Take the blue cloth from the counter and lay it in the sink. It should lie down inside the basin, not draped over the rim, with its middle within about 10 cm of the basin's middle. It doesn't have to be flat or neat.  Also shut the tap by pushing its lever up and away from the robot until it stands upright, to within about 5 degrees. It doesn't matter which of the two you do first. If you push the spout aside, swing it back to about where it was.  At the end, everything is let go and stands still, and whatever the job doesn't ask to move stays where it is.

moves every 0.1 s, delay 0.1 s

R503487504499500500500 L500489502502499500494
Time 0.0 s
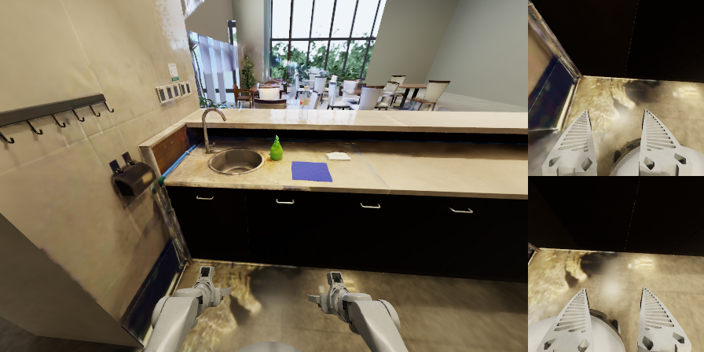C533 R568714342499588548600501500119e559607227 L452710348499585552600500501119e444607226 E500533

R506474508498501500500 L501478504505499500494
R510458516497501500490 L501466504508498501484
R512450520497501500490 L500459505509497501487
R513445523497502500490 L501456506509498501484
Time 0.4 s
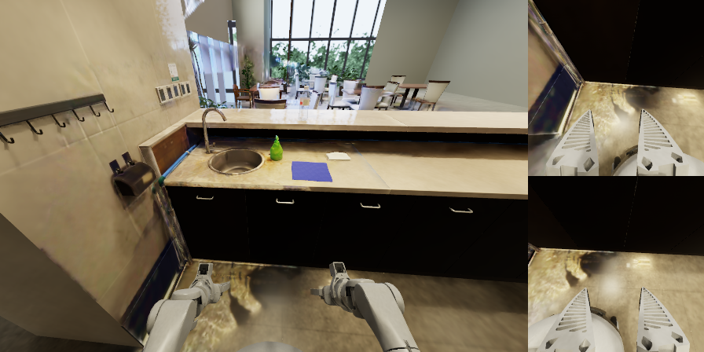C533 R571703345500590545600500499111e560607231 L452700350497581559600501503103e445606221 E500533

R507462521500501501495 L501455506509498501490
R509465514498501500500 L501473503506498501495
R514456512495501499493e584495535 L500474503506498501488
R524440514493502498493e589488549 L500463505509498501488
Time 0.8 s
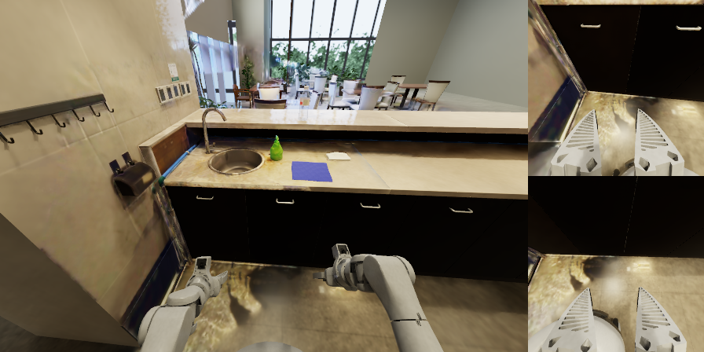C533 R571690352498589545600503498102e566608239 L453685352495574567600501506086e447605214 E500533

R533427515493501499490e671442552 L501454507510498501483
R523453505494501497494e650448537 L500492500502499501489
R535444503491504496500e665416551 L499492501502499501495
R545437499487507496500e663388564 L499470505507498501500
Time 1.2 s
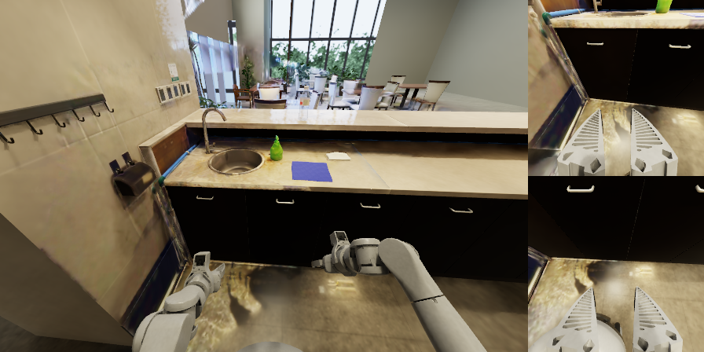C533 R566678360494588547600505503090e586604247 L453675353493568573600502508066e449603210 E500533

R560453489485510494494e636393555 L500472505506499500489
R578471481485515492494e605405540 L499492500502499500489
R581483483488516491500e573424524 L499499500500500500495
R571464504493513492500e547435524 L499481503504499501500e497498496
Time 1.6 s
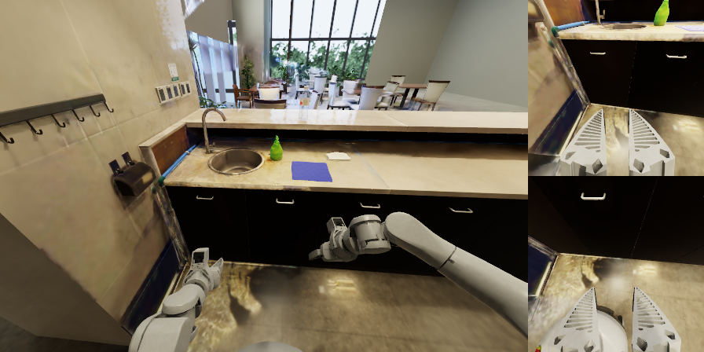C533 R567668358493592538600506503084e616585260 L453668355492564576600501509054e450603207 E500533

R541443525498506496500 L499463506507498501500
R522434533500503499494 L502455507509498501488
R521432536501503499494 L501454507510497501488
R521428539502503499490 L500454507511497501482
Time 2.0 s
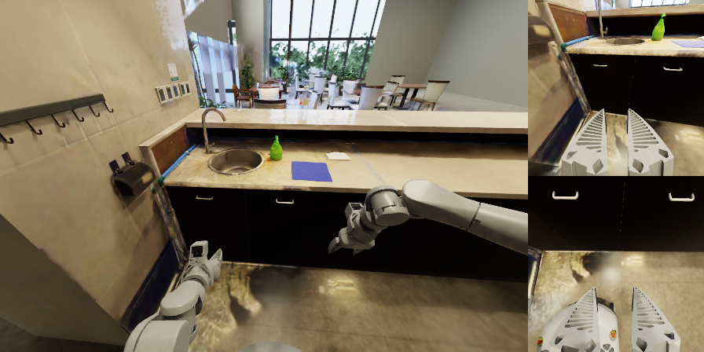C533 R581653359500596528600501495080e629562271 L454654357489556582599502512045e450602205 E500533

R518427538501502499493 L500454506511497501489
R517427537501502499491 L500454506510497501484
R515425538502501500494 L499454507509498501490
R513425538502501500491 L499454507510498501484e497499498
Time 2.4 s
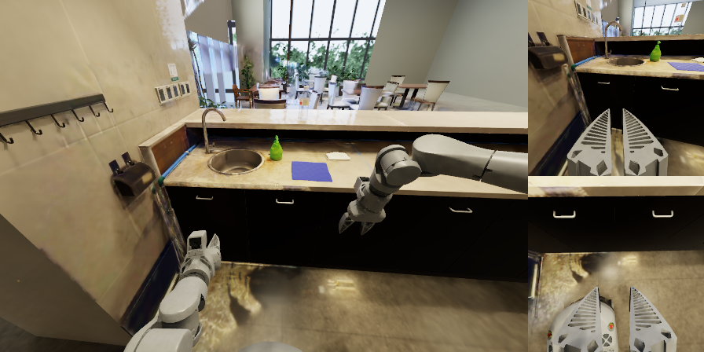C533 R587632367501597524600501491067e630542281 L454635360485544589599501516022e452600201 E500533

R512434529499501499494e489447524 L499453507510497501489
R510439528500501499492 L501459506509498501486
R507443526501500500495 L500464505508498501493
R505471512 L499480503505498501500
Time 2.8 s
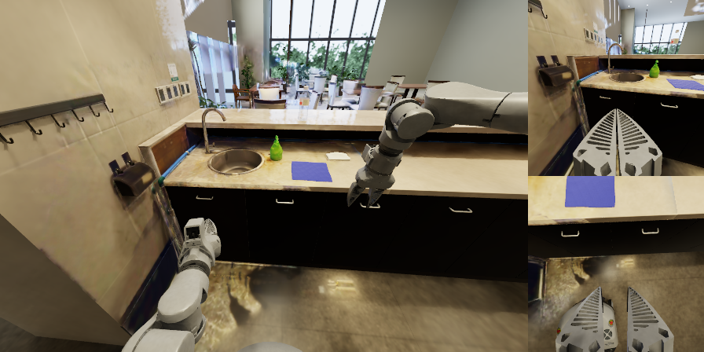C533 R592609377502598521599501489055e626525289 L454618363482532593598500519000e452600201 E500533

R502488506 L499492501
hold
hold
hold
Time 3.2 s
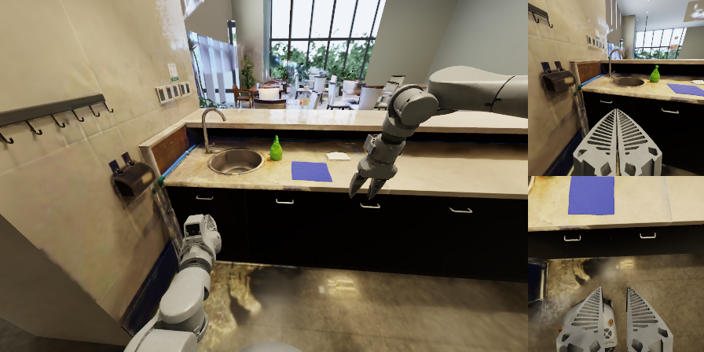C533 R593604379502598521599500490054e624521292 L454615363481529594598500520000e452600201 E500533

B505502500
B509503500
B514505500
B518506500
B519507500
B520508500
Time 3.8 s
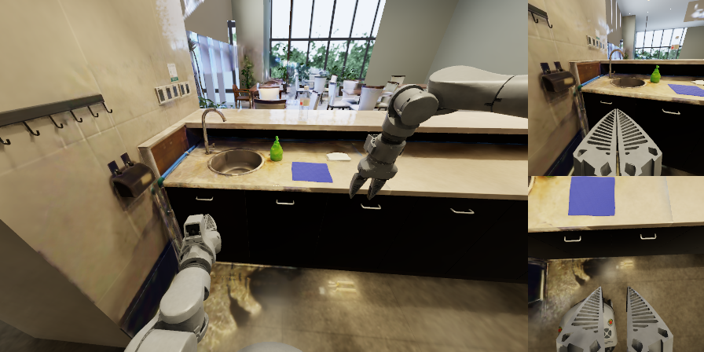C533 R593604380502598521599500490054e624521292 L454615364481529594598500520000e452600201 E500533

B520508500
B520509500
B521509500
B521509500
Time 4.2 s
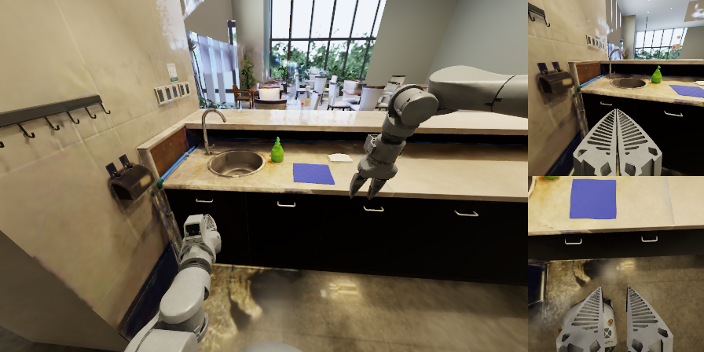C532 R588605383502598521599500489054e618522295 L449615368482529594598500519000e445601206 E500533

B521508500
B521508500
B520508500
B520508500
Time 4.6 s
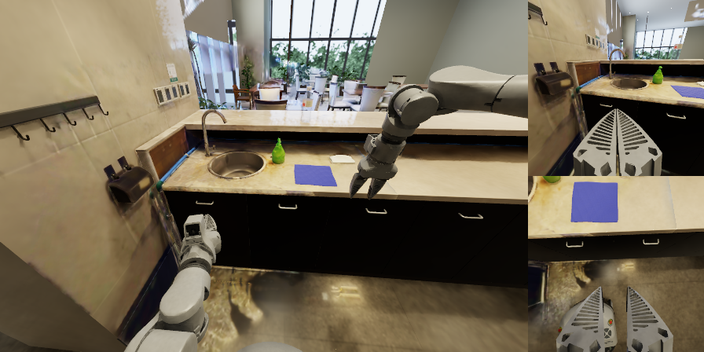C532 R591605383502598521600500491054e624522297 L453616366479529594598500521000e453601203 E500533

B520509500
B520509500
B520509500
B520509500
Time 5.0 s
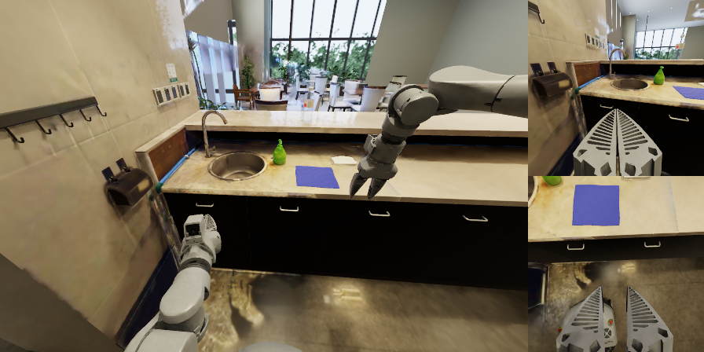C532 R582602381502598521599500488054e612519293 L443613367482529594598500519000e439598204 E500533

B520508500
B521508500
B521508500
B521508500
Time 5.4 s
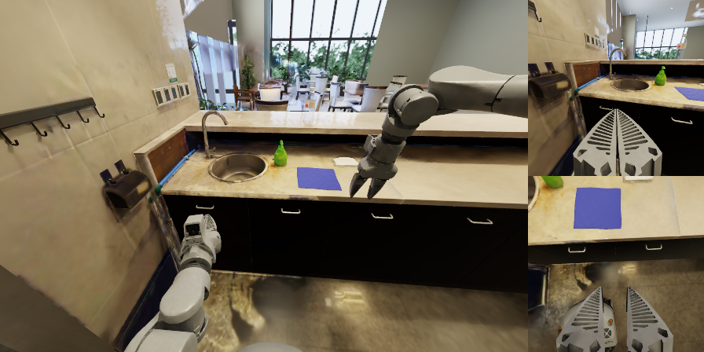C532 R588605382502598521599500490054e620522295 L449616366481529594598500520000e447601203 E500533

B521509500
B520509500
B520509500
B520509500
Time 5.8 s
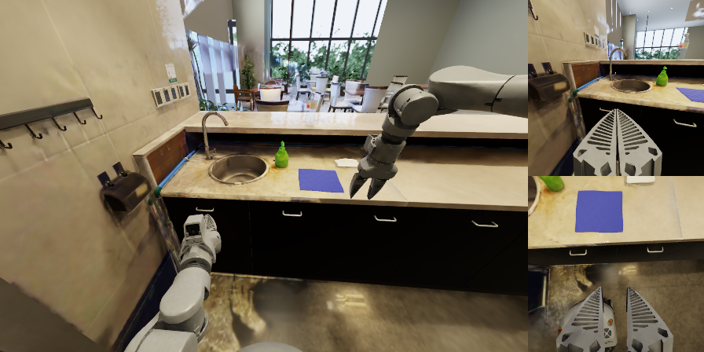C533 R589606379502598521599500489054e620523292 L450617365481529594598500519000e447602202 E500533

B520508500
B520508500
B520508500
B521508500
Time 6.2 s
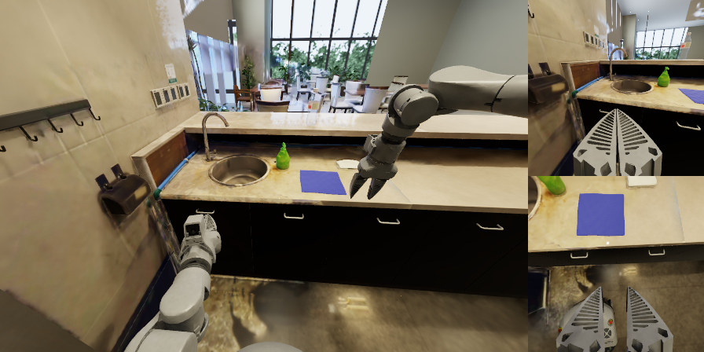C533 R583606377502598521599500489054e614523289 L445617362482529594598500519000e441602200 E500533

B521508500
B521509500
B521509500
B520509500
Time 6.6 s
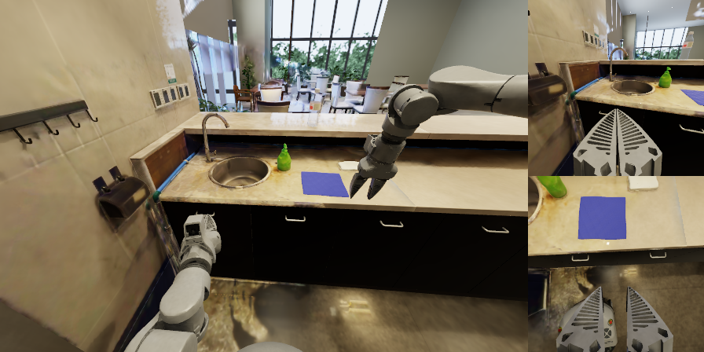C533 R587608385502598521600500491054e619525298 L448619367480529594598500521000e448604205 E500533

B520509500
B520508500
B520508500
B520508500
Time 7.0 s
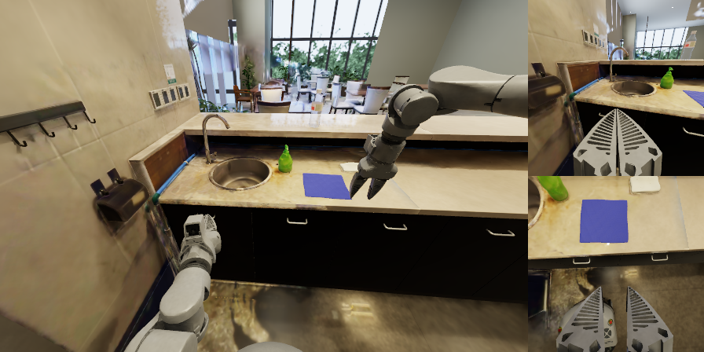C532 R582606382502598521599500490054e614523295 L443616367481529594598500520000e441601204 E500533

B520508500
B521509500
B521509500
B521509500
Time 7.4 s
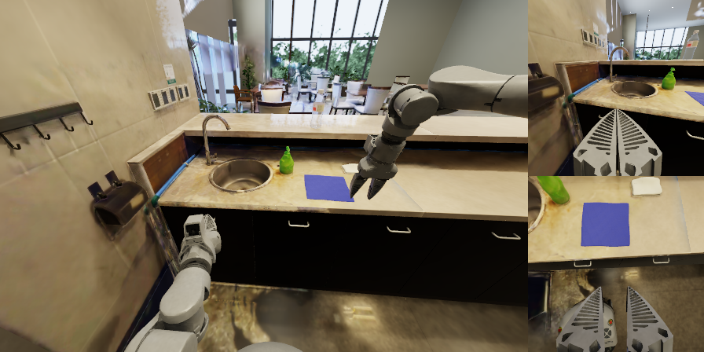C533 R590607380502598521599500489054e621524293 L451618365481529594598500520000e448603203 E500533

B521509500
B520508500
B520508500
B520508500
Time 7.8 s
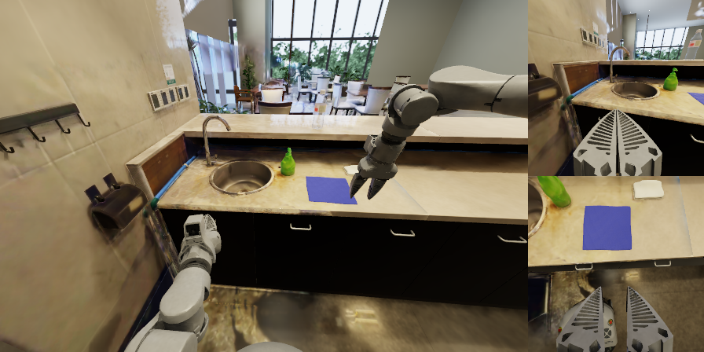C533 R587608380502598521599500489054e618525293 L449618365481529594598500520000e446604203 E500533

B520508500
B520509500
B520509500
B520509500
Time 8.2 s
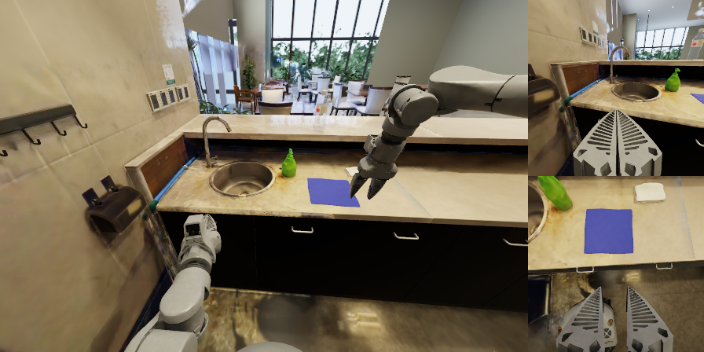C532 R587602380502598521599500489054e618519293 L448613366481529594598500519000e445598203 E500533

B521509500
B521508500
B521508500
B521508500
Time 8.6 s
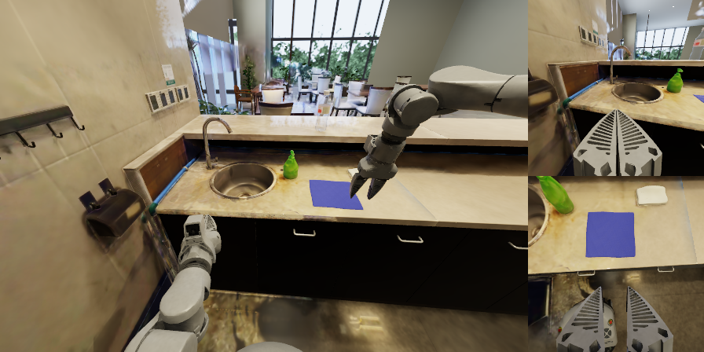C533 R589607382502598521599500489054e620524294 L450618367481529594598500519000e447603204 E500533

B520508500
B520509500
B520509500
B520509500
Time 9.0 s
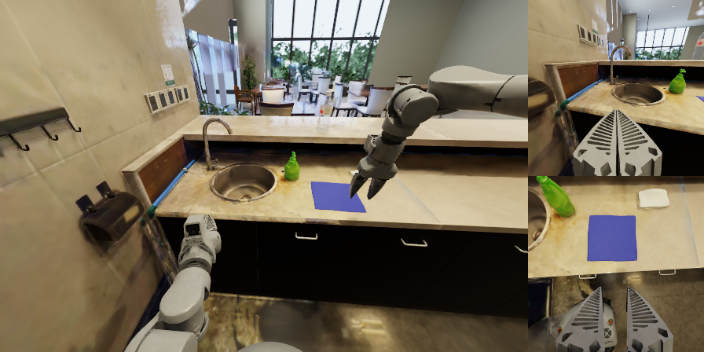C533 R586607381502598521599500490054e618524294 L448618365480529594598500520000e446603202 E500533

B520509500
B521508500
B521508500
B521508500
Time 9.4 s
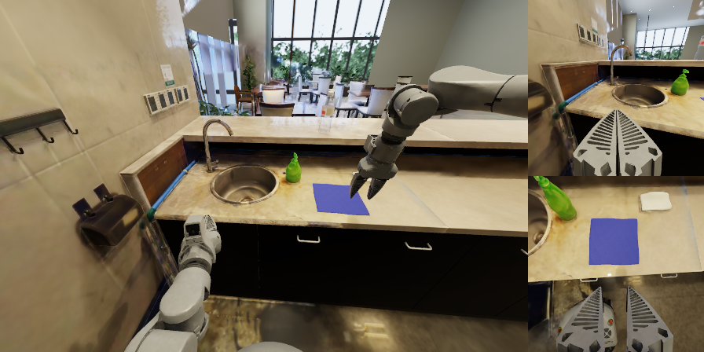C532 R582607383502598521599500489054e613524296 L444617368481529594598500519000e441603206 E500533

B521508500
B520509500
B520509500
B520509500
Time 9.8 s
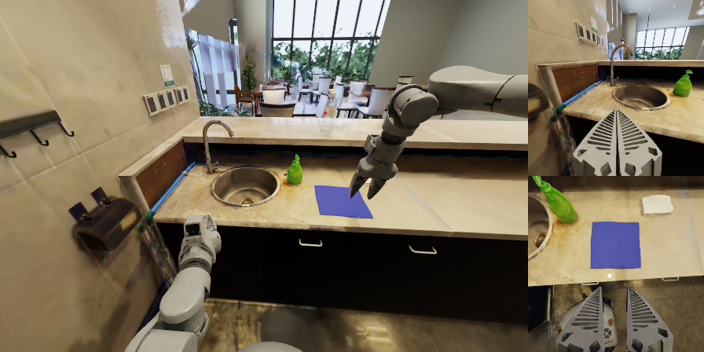C533 R589607377502598521599500489054e620524290 L451618363482529594598500519000e447603201 E500533

B520508500
B520508500
B520508500
B520508500
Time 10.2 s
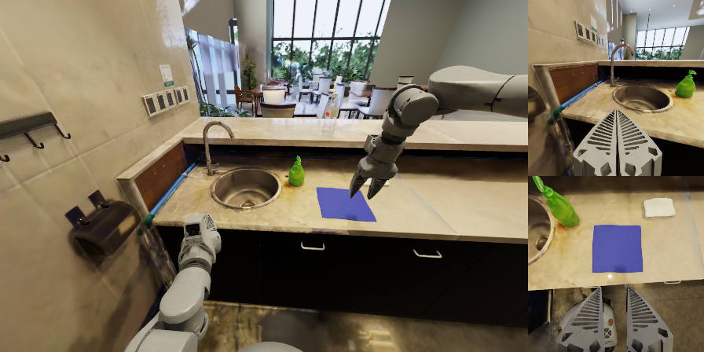C533 R588605382502598521599500489054e619522294 L450616367481529594598500520000e447601204 E500533

B521509500
B521509500
B521509500
B521509500
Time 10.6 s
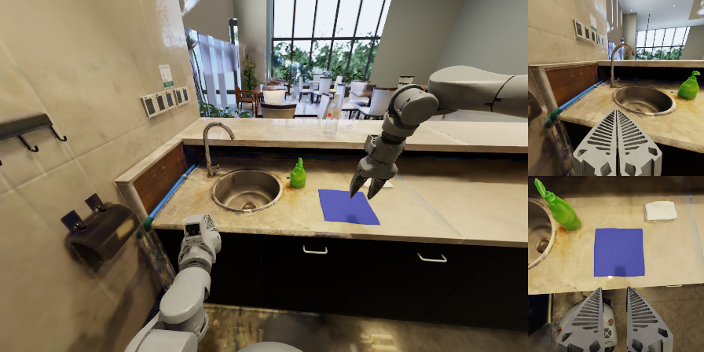C532 R588603381502598521599500489054e618520293 L449614366482529594598500519000e445599204 E500533

B520508500
B520508500
B520508500
B520508500
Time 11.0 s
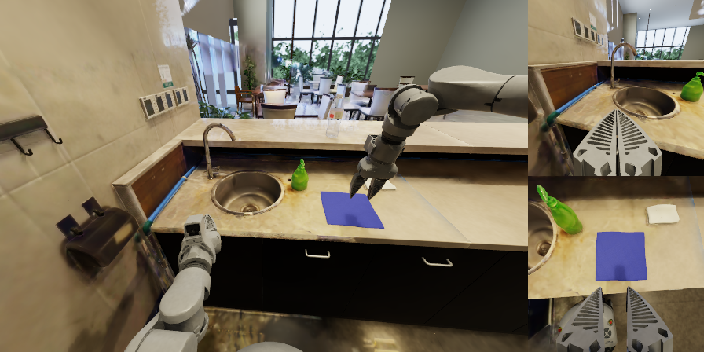C532 R587607382502598521599500488054e617524294 L448617368482529594598500519000e443603206 E500533

B520509500
B520509500
B521509500
B521509500
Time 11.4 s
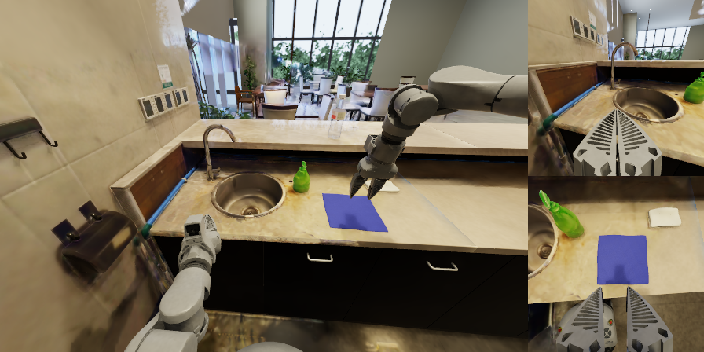C533 R587605384502598521599500489054e618522296 L449616369481529594598500520000e446601207 E500533

B521508500
B521508500
B520508500
B520508500
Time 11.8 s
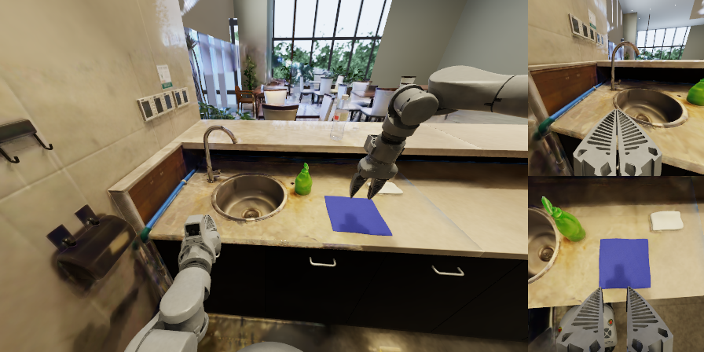C533 R588606381502598521599500489054e619523294 L449617365481529594598500520000e447602203 E500533

B520509500
B520509500
B520509500
B520509500
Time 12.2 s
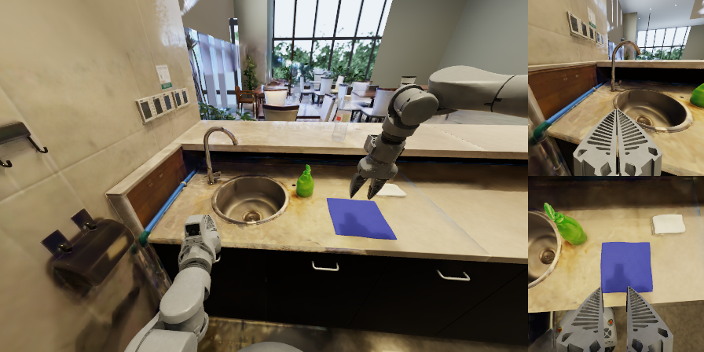C532 R592609381502598521599500489054e623526294 L453620366481529594598500520000e450605203 E500533

B521508500
B521508500
B521508500
B521508500
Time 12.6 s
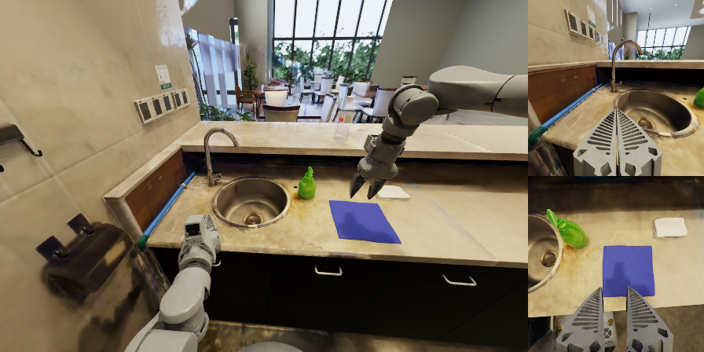C531 R589601381502598521599500489054e620518294 L450612366481529594598500519000e447597204 E500533

B520509500
B520509500
B520509500
B520508500
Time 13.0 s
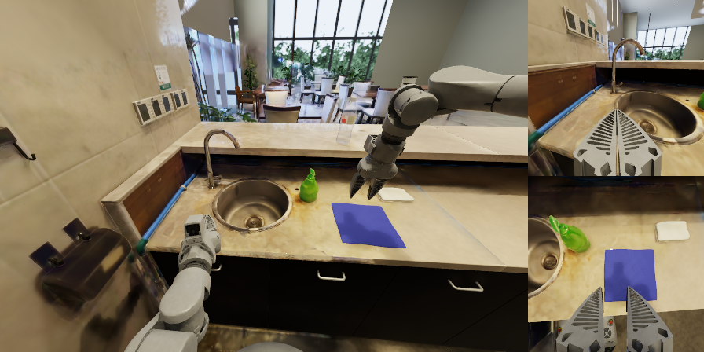C532 R590607382502598521599500490054e622524295 L452618366481529594598500520000e449603204 E500533

B520508500
B520508500
B520508500
B521509500
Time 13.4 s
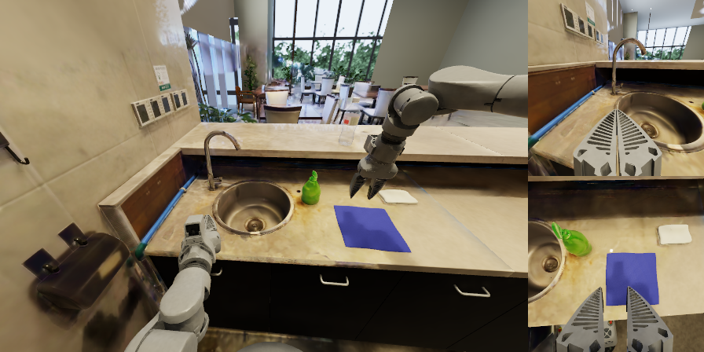C533 R587607382502598521599500489054e618524295 L449618367481529594598500520000e446603205 E500533

B521509500
B521509500
B521509500
B520508500
